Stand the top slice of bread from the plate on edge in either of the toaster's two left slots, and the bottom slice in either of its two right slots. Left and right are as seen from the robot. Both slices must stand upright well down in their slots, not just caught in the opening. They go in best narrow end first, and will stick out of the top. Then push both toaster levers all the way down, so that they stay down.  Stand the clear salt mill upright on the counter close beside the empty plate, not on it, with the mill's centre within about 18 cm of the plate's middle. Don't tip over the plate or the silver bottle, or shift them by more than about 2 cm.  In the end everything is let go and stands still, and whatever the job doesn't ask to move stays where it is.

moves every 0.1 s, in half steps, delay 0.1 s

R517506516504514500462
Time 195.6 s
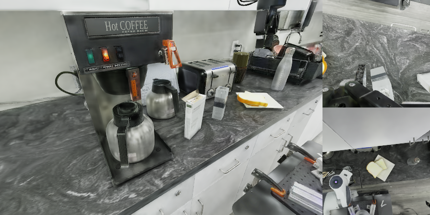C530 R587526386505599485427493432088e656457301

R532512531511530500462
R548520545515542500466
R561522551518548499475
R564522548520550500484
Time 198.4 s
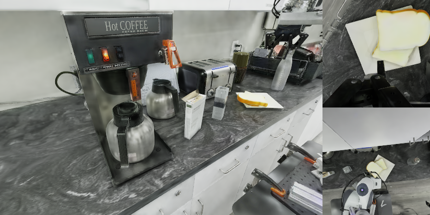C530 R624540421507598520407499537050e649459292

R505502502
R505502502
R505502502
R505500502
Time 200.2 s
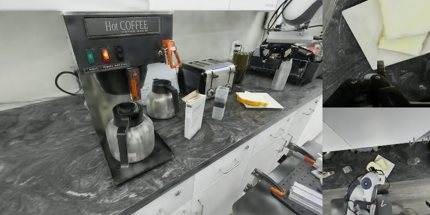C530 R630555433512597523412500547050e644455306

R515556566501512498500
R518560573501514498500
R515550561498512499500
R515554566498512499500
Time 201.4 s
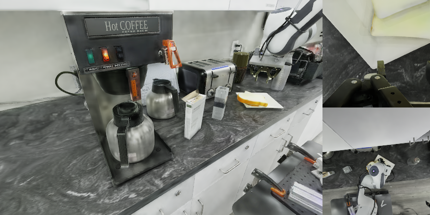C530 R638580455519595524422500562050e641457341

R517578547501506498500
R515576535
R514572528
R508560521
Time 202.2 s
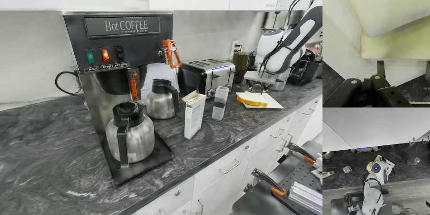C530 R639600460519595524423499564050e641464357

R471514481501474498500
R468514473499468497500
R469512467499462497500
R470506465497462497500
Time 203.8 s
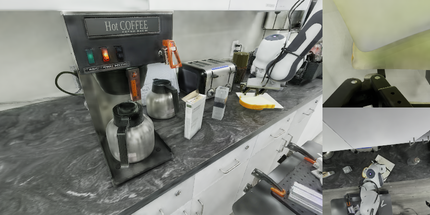C530 R625603452508595530405499530050e640463355

R508490491
R508490491
R508492491
R508494492
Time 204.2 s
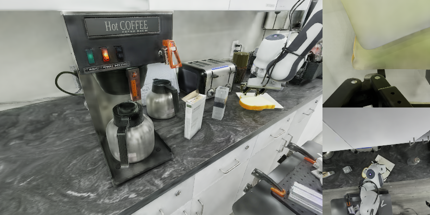C530 R625602451508595530404500529050e641462354

R504496495
hold
hold
hold
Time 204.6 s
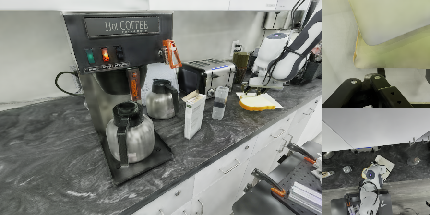C530 R626601450508595530404500528050e641461352

hold
R503462503
R505422504501500503500
R507402494504500511528
R513394480507502518528
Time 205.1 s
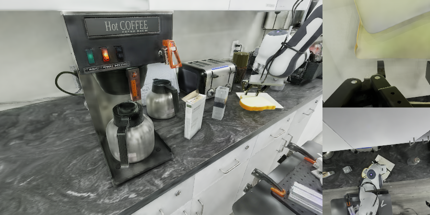C530 R626595452506595530404497529054e641460347

R519418456508502526524
R518448453508500521515
R519462443510500526506
R518466440514502532500
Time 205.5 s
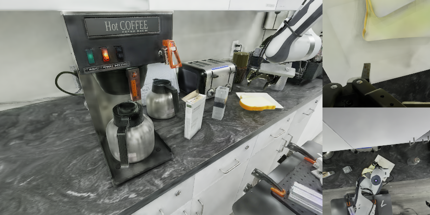C530 R628585447495595532406485530078e641456335

R517464436517504540500
R524458430522504545500e545492397
R528452427522504549500e560496387
R526450422521504551500
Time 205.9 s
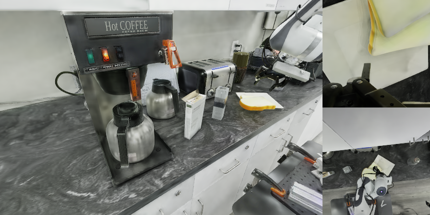C530 R631582438478590537411466531078e643455325

R521446422521504551500
R517452427520504550500
R515460430518504549500
R511480435517502547500
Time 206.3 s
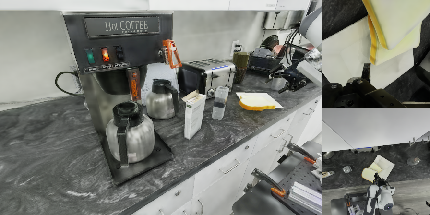C530 R634577426457578545424441529078e652455309

R511498439515502546500
R512522447511502544500
R514544454508502543500
R517556462505502537500
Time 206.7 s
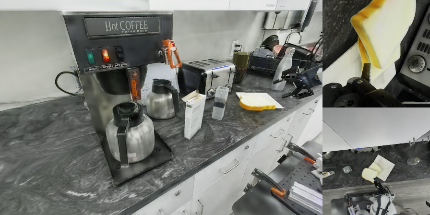C530 R633577416438560550442422523078e659458301

R520566469501502529500
R525572478497502521500
R526562490493502510500
R527560492491500505500
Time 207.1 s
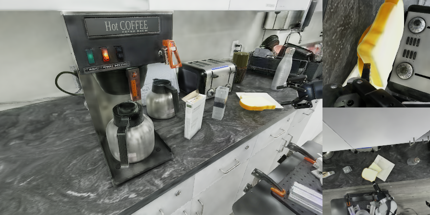C530 R631581410427544553460410518078e661457309

R529554498492500503500
R529552499492500503500
R531552498492500503500
R532552497490498502500
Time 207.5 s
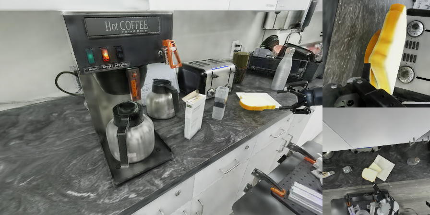C530 R631585408424538553466408517078e659456320

R532552497491498500500
R530552496491498500500
R530550496490498498500
R529546498489498495500
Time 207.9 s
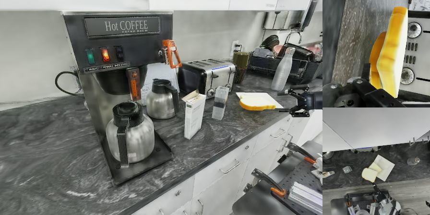C530 R631587407422534553471406517078e656456330

R529540499490500493500
R528532501492500494500
R526528500492500494500
R526526500492500494500
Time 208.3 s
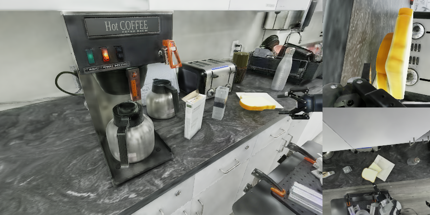C530 R631590407422533552471406517078e654457336

R526526500492500494500
R522524501492500494500
R513518499493498497500
R505512498495498498500
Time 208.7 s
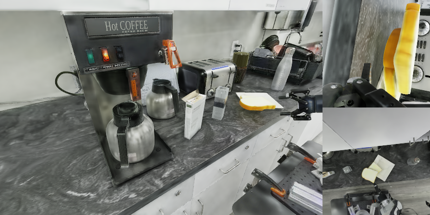C530 R634592407423537552469407519078e654457339

R501504498
hold
R498494499
R498494499
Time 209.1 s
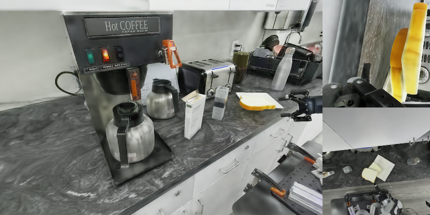C530 R635594407423538551468408521078e653458341

R498494499
R498494499
R498494499
R500494500
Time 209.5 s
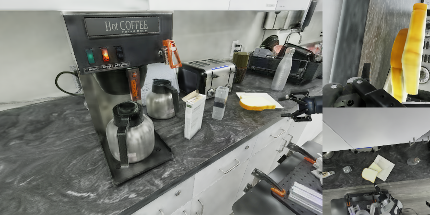C530 R635594407423538551468408521078e653458341

R500494500
R500494500
R500496500
hold
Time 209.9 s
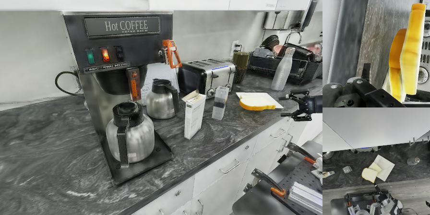C530 R634593407422538551468407521078e653458340

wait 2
R502502496
R502502496
R489504506
R476504516
R465504524
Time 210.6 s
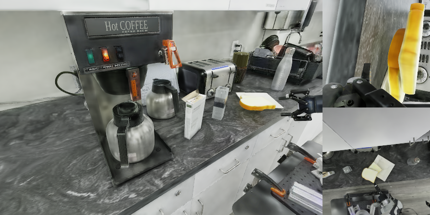C530 R634593407422538551469407521078e653458340

R456504531
R451506531
R454508530
R460508526
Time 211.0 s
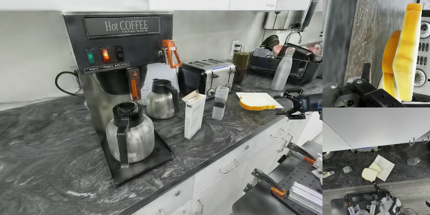C530 R629592410422537551469407520078e652458341

R467508525
R478508521
R483508519
R489508515
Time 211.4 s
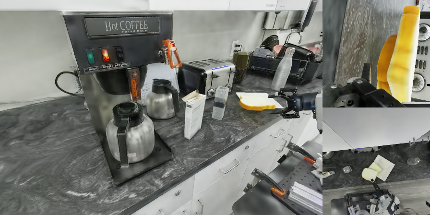C530 R625592412422537551469407520078e650458341

R492508514
R492504514499500497460
R492500514499500497460
R493492512499500497460
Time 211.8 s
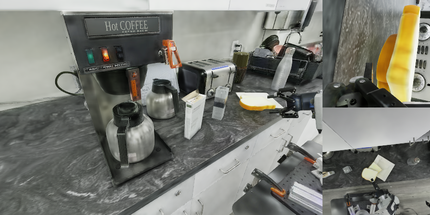C530 R625592413422537551469407520065e650458341

R493486510500500500460
R494478508500500500460
R493474506500500500460
R493468501500498500464
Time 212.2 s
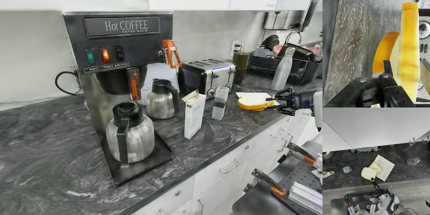C530 R625591414423538551469407521032e651457338

R490460498500498500473
R489446495500498500481
R490434493500498500482
R484410502502498501482
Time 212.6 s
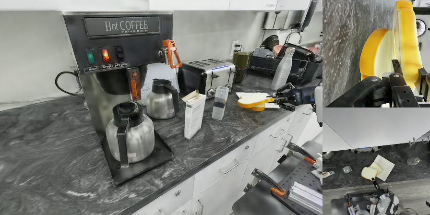C530 R625586415423539551468408522019e655456329

R481392509504500502482
R484412506
R487442499
R491474490
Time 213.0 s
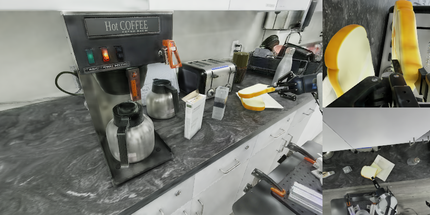C530 R624574418423538551468408521019e660456312

R491496485
R492504488
R493506490
R494504493
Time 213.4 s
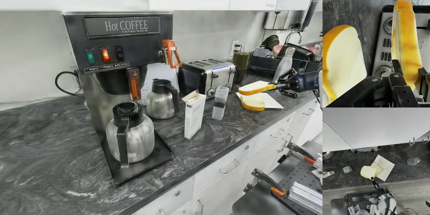C530 R623571417423537552469407520019e662457307

R497502497
hold
hold
hold
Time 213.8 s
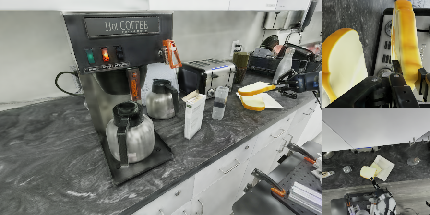C530 R623572416423538551468407521019e662457306

R480472520505498485490
R463444540507494468490
R446416559510494456490
R436394570514494454490
R432390571515492452490
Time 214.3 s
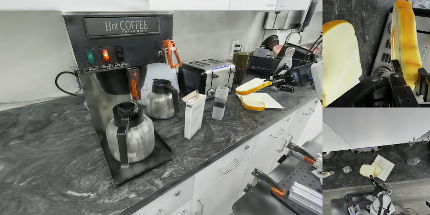C530 R618566421429549550453414518018e660458301

R430396570515492452490
R430402570515492450490
R430410570514492449490
R429414572511492450490
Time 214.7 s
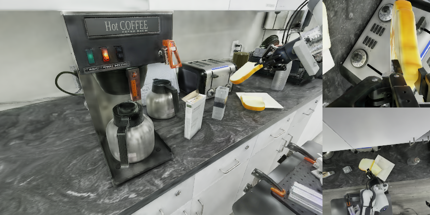C530 R608548432444564552428431508018e656459295

R431418572511492450490
R435428579510492452490
R435438583510492452490
R436454587516494459490
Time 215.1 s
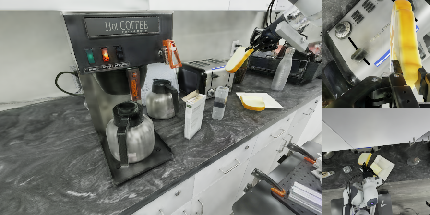C530 R599534439458572556414449500018e648458295

R433466589520494465490
R447488571514494478490
R445500572520494480490
R442506577528494482490
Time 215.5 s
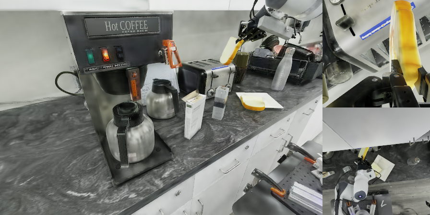C530 R591527448470571563406466494018e639457300

R434510585534490482490
R428518584537488486490
R432524581533482488490
R437526579530478487490
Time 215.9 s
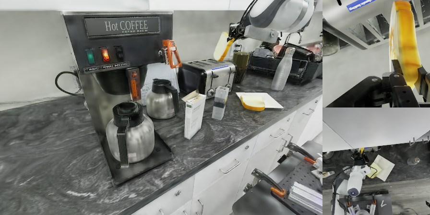C530 R583526457474560576404478485018e635455310

R444528574523472486490
R447526566522468485490
R462526551514476489490
R467528545509480489490
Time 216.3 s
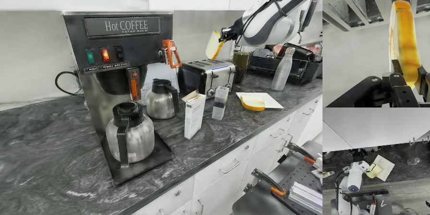C530 R577527465468550581405488470018e635455325

R465526539508480491490
R464520537508480491490
R477520532505486493490
R482522531505488493490
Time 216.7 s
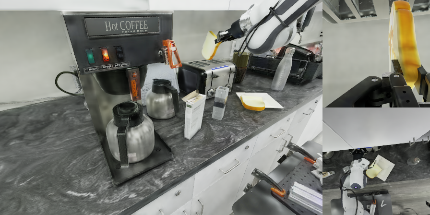C530 R573528469462547580409495460018e636456332

R478522530505488493490
R477522532505486493490
R477522532506486492490
R480522535506486492490
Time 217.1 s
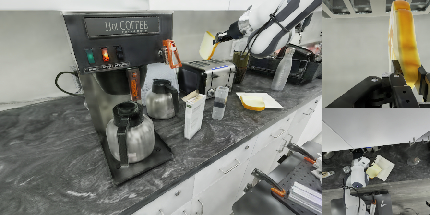C530 R571528470458545579411498454018e636456336

R488520532503492493490
R492520529502496496490
R496518524
R497516521
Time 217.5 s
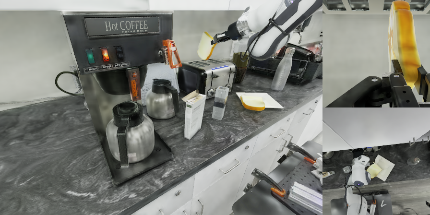C530 R569529472456544578413501451018e636457339

R498518519
R498516519
R497516516
R496512514
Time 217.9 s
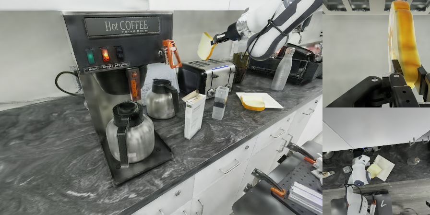C530 R569530473456544578413501451018e636458340

R495506507
R497502503
hold
R502496496
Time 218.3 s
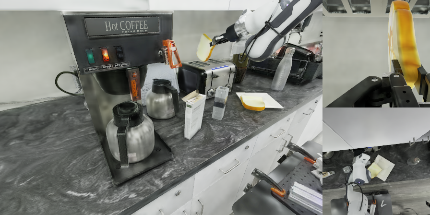C530 R568532475456545578413502450018e635458343

R502498496
R502498496
R502498496
R503498497
R503498497
R503498497
R502498496
R502498496
R502498496
R502498496
R502498496
R502500496
R502502496
